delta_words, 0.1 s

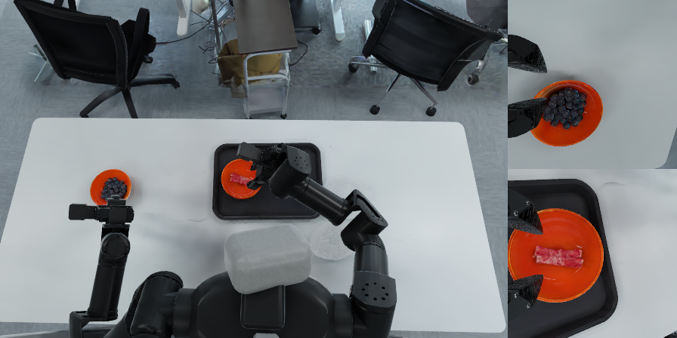R -30 1245 455, -43 90 9, 20 0 98, 54. L -511 1237 342, -41 85 33, 8 -33 94, 33. Camera 1350, -1 93 36, 100 1 0

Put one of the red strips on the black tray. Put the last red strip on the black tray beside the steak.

R right 2 down 1 away 1 tipaway 0 close 1 L left 19 down 10 near 3 tipnear 1 ccw 3 open 1
